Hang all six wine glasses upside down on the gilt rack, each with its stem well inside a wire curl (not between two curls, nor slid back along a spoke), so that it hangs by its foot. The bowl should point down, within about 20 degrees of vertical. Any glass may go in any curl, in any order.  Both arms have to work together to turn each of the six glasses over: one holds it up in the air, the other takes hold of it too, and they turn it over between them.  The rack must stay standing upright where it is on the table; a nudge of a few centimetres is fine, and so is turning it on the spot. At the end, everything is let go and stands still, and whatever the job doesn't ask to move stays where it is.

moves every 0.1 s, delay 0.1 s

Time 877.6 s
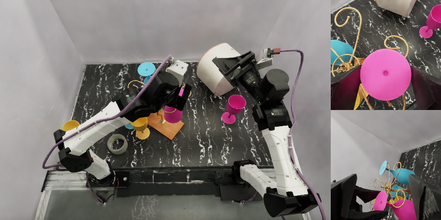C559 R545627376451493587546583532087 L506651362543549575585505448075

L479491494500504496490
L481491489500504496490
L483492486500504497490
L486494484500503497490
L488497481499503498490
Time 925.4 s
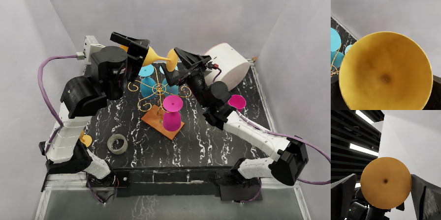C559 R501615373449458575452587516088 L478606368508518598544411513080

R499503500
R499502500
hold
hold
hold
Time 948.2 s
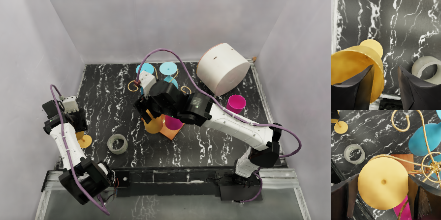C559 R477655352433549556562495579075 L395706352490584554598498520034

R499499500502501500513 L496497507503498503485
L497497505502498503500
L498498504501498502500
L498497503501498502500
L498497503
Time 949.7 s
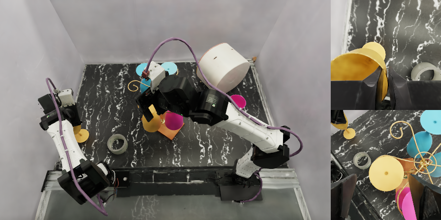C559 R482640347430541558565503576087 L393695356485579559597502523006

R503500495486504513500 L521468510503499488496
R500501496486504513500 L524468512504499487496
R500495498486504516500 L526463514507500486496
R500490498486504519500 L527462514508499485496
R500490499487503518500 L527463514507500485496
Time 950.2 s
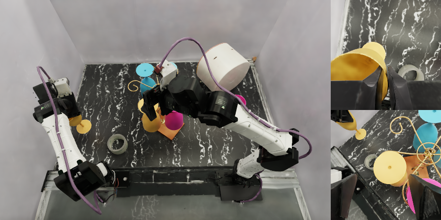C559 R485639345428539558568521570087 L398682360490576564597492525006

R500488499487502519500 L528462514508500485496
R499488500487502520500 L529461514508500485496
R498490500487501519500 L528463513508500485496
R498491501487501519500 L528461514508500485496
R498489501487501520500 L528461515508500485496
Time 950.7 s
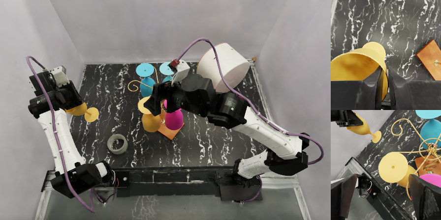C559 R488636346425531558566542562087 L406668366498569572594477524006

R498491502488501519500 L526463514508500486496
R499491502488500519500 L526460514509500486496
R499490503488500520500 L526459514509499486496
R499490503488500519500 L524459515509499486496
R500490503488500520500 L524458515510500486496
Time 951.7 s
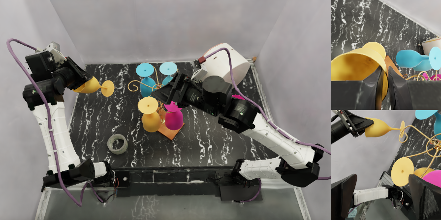C559 R493633349421514560546577543087 L423641377512551585583448519006

R502490504489498520500 L525453511511500486496
R502490503489498520500 L527453508511501486496
R502491503490498519500 L526456506510501487496
R503490503490498520500 L528459502508501486496
R504489504490498520500 L529460499507501486496
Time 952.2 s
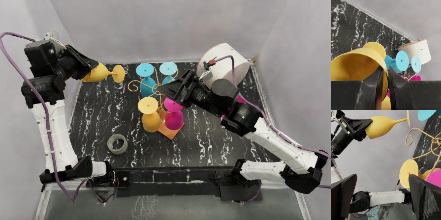C559 R496631351421504561530590533087 L434627379520539590574434512006

R504491504490498519500 L529464498506501486496
R504490505490498519500 L531468494504502486496
R504490505490498520500 L532472492502502485496
R504492506490498519500 L532475492501502486496
R504492507490498519500 L533479489499503486496
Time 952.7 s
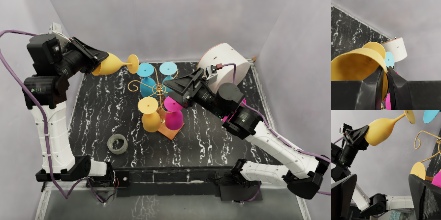C559 R500630353423494563511597522087 L447615376531529591563422503006

R505492507490498519500 L533481487498503486496
R505492507490497519500 L531483487497503486496
R506493508490497519500 L531484486497503486496
R505493508490497518500 L529486486496503487496
R504493507491497516500 L526488488496502489496
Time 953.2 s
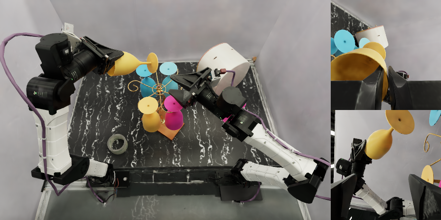C559 R503628356426486566491599511087 L463609370543525587549413501006

R503494505493497514500 L520488490497501491496
R503495505494497512500 L514490493498500492496
R502496505495497510500 L511492495498500494496
R502497506495497508500 L509493496499500495496
R500499505496497507500 L508493496499500496496
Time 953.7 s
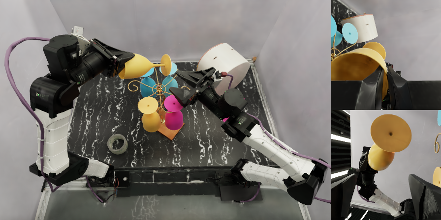C559 R505627358429480568477597505087 L472606365550524583540408503006

R499501504496497505500 L506493497500500496496
R499502504496497505500 L506493497500500496496
R499501504496497504500 L506493497500500496496
R500501505496497504500 L506493497500500497496
R499502504497497503500 L504493498
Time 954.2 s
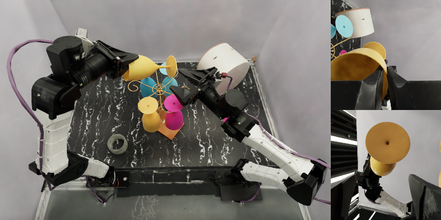C559 R506626359430478568471596502087 L475606363552524582536407504006

R497503503497497502500 L501493500
R496504502498497501500 L499494502
R496503501498497501500 L499496503
R496504501498497500500 L499497503
R496504502498497500500 L499496503
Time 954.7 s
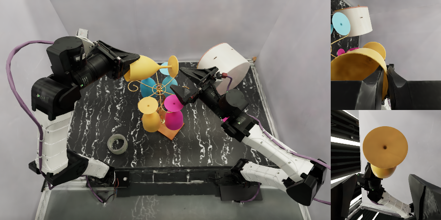C559 R507625359431477568468595500087 L476605362553524582535406504006

R496504502 L500497502
R496504502 L500497501
R496504502
R498502501
hold
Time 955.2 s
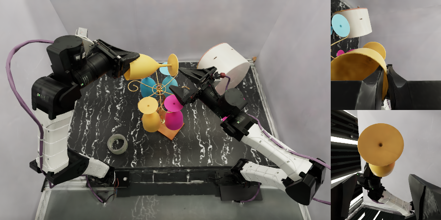C559 R506626359429478567468595498087 L476604362552523582535406504006

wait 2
R497494510
R494490518
R494488518
R495483517
R497481512503499503500
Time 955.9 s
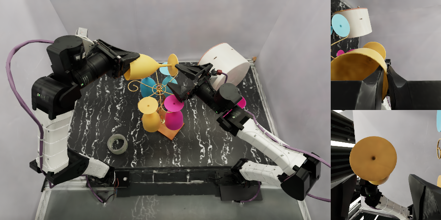C559 R503628365429481568471595496087 L476604363552523582535406504006

R498480513503499503500
R497483512503499503500
R499485508
R499487506 L501499498
R500488506 L501499498
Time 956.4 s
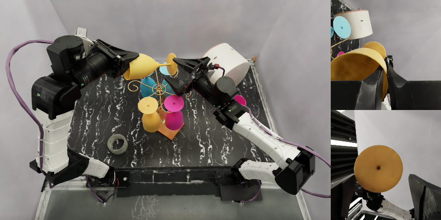C559 R502626370429480567469595496087 L475604363551523583535407505006

R499489508 L501499498
R499489509 L501499499
R498490509
R499490506
R500490503
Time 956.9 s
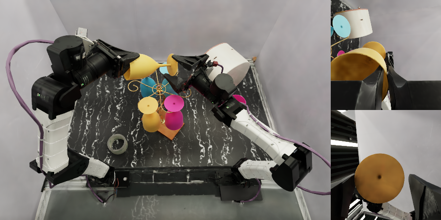C559 R501625373429479567469595497087 L476605363551523582535407504006

R501491501
R501491500
R502491500
R501491500
R501492500
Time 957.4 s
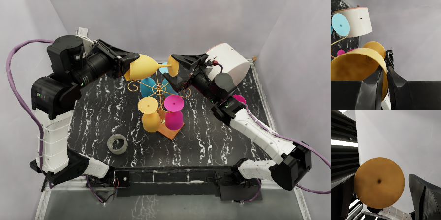C559 R501625373429478567468595497087 L476604362553523582535406504006

R501494500
R501498500
hold
hold
hold
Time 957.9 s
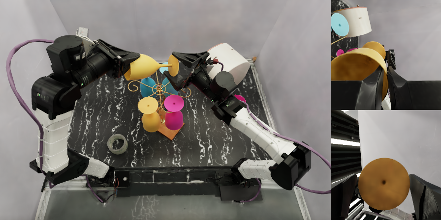C559 R501623374429477567467595498087 L476604362553523582535406504006

hold
hold
hold
hold
R500499500500500500468
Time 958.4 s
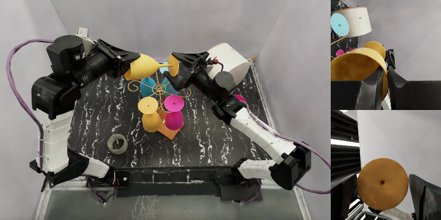C559 R501623374429478567468595498087 L476604362553523582535406504006

R500499500500500500468
R500499500500500500476
R500499500500500500481
R500499500500500500481
R500499500500500500481
R501497500502500496490 L498502499502500495496
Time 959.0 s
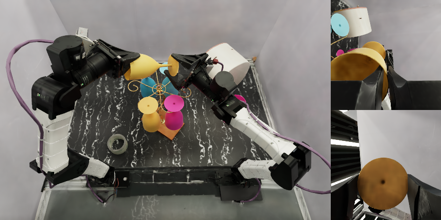C559 R501623374429478567468595497075 L476604362553523582535406504006

R501494500503500491490 L496505498504500491496
R501490500506500485490 L493508497506500485496
R501486499508500482490 L491507497508500481496
R502485500509501480490 L494509500509501479496
R503485500509502479490 L495510501509502478496
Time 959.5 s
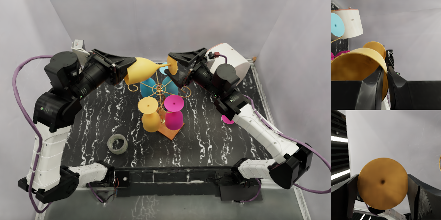C559 R500621373424486564484599502075 L473607360553510584520402499006

R503484500509502479490 L497511502510502478496
R502485500509502479490 L498512503509502478496
R501486500509502480490 L499514504509502478496
R500487499508502480490 L499515505508502478496
R498489499507501480490 L499516505508502478496
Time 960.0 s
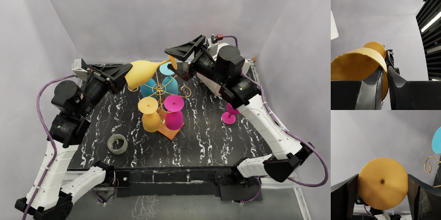C559 R500616373422500563512598515075 L470612359552484584491401486006

R497488498507501479490 L499517504508502478496
R497488496507501480490 L500516503508502479496
R496489494507501481490 L500516502507501480496
R498492493506502485490 L502514502506502483530
R498495494504502488490 L502513502505501486530
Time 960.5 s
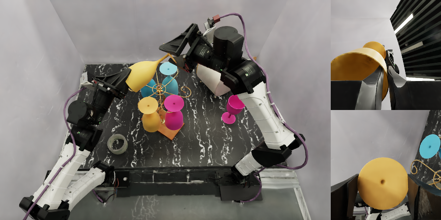C559 R499611374424514564538589525075 L469617359544461581465410476007

R498499496502501493490 L502511503502501492525
R499505500501502494490 L501507504500500495500
R499509503500502495490 L492515497
R498508503500502496490 L484527490497500501500
R498505503501501497490 L486530490496501502500
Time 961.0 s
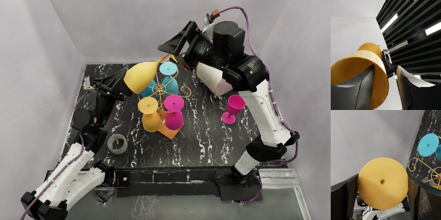C559 R499609372425518564543586527075 L467617357539451578455416470034

R501502507504505497490 L485528492496500509500
R504499510507509496490 L490529499495500515500
R513497518511517493490 L492531509493499522500
R520495523513522490490 L495528512493498525500
R527493524514524488490 L501524514492500528500
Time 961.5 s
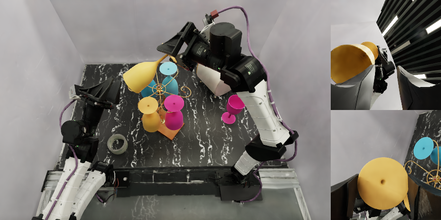C559 R499610374430519569549582527075 L457620352537450579464414463035

R531490522515524487490 L504519514493501530500
R540494521514522484490 L503517516493501531540
R546499520513520481490 L501519518493501531540
R552503515511512478490 L500521518492501529540
R557502510510506477490 L498521517493501528516
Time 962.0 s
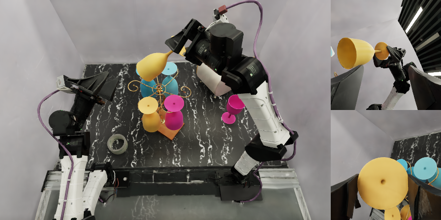C559 R508609381451516585569568527075 L453619356544463582494408462074

R551500503508502481490 L499521513493502522512
R547499494508497480490 L496519512494501522500
R542499489508494479490 L493519513494501522500
R533500489506493482490 L493517512494501519500
R530506495505497480490 L490516512495501521500
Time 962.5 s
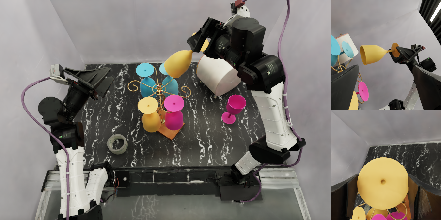C559 R528610385461519590584546527075 L451619359550476583519409463088

R524511498504499477490 L488518512494501522500
R515522503502500474490 L483516513495500525500
R511530507499502473490 L481516513496500527500
R503540509497502474490 L482519512496501525500
R496549510494501476490 L484521510495502522500
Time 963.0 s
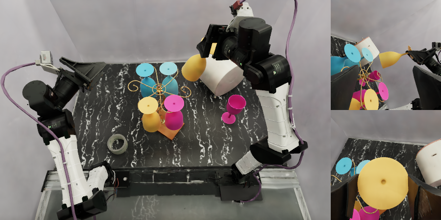C559 R535615386466526590593522529075 L444617364550488586545419463088

R491553510492500478490 L486521507495503519500
R491547505494499483490 L486519506495503517500
R491541502495498486490 L486518506496503516500
R490540501495497489490 L487516504496502515500
R493527499498497492490 L490515502496503512500
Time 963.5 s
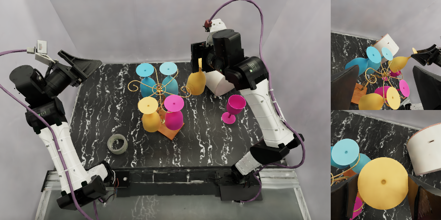C559 R530636388471546584595502532075 L437619368550500586563431464088

R495517497501498496490 L491515501496503510500
R497511496503498498490 L493516501495503507500
R499506495503499500490 L494516501495503506500
R500502495504499501490 L495514501495503504500
R500499497504500501490 L496513500495503503500
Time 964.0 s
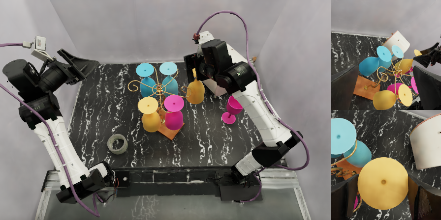C559 R528647387472553580593496536075 L434619370550506587571440463088

R499501497503499501490 L496512500495503502500
R499501497 L497512499495503502500
R500503497503499501490 L497511499496503501500
R500503496502499501490 L498511499496503501500
R500499496503499501490 L499511499495503500500
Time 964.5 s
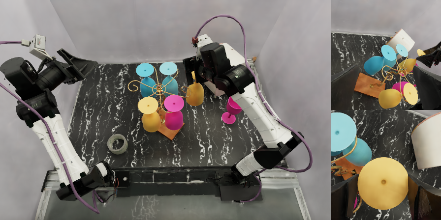C559 R527650386471554579593496537075 L432620370549508587574445463088

R499495497503499501490 L500511499495503499500
R499494497503500502490 L500510499495503499500
R500494497503500502490 L500510499495503498500
R501494498503500502490 L500510499495503498500
R502494498503500502490 L500509499495502498500
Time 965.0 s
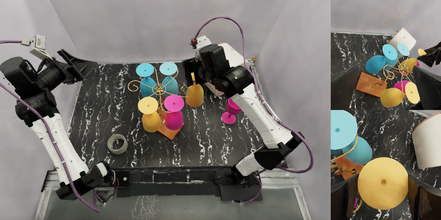C559 R527651386471554579593495537075 L431620370550509586575445463088

R502495498503500501490 L501507499496502498500
R501496499 L502503498
L502500498
hold
R500503501
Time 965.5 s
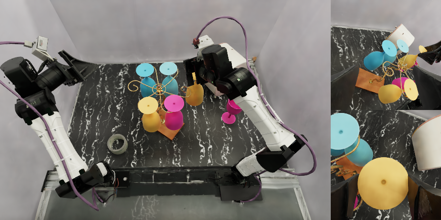C559 R527648385469551581593496538075 L432623370552512585573442464088

R500503501
R500503501
hold
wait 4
R490502499
R480503498500500500490
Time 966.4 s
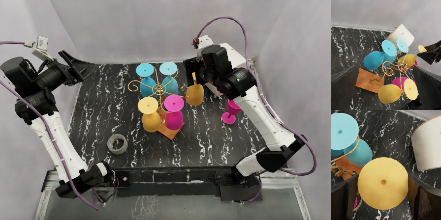C559 R527649385470551581593495537075 L432622370552512585573442463088

R471503497501501500490
R468501498
R470496500502503502490
R472491501503504503490
R475489499503505503490
